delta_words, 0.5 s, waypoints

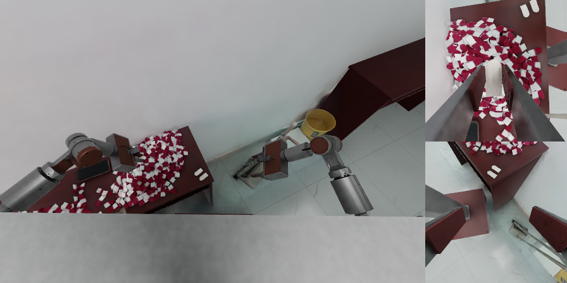R 185 775 324, -56 82 10, 18 1 98, 84. L -346 789 373, 32 91 24, 40 10 -91, 21. Base. Camera 974, 0 86 51, 100 1 0

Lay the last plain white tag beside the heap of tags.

R right 0 L right 130 down 116 near 29 tipnear 4 ccw 14 close 2 B500500500
